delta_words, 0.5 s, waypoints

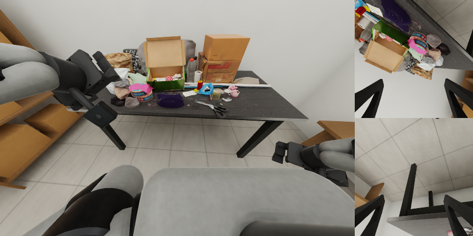R 386 357 123, 24 95 18, -84 11 54, 89. L -206 138 262, 0 61 79, -82 45 -35, 89. Base. Camera 463, -1 71 70, 100 1 0

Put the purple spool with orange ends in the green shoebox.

R right 0 tipaway 0 L right 0 tipaway 0 B525497513
